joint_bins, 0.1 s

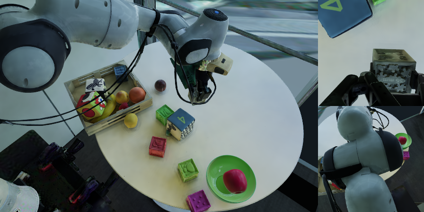R joints -6 46 -15 -79 14 123 11, 702 -222 105, 0 0 -100, 56 83 0, 50. Camera 191 -442 758, 46 37 -81, 63 -77 0

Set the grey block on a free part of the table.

128 134 129 131 129 131 128 26
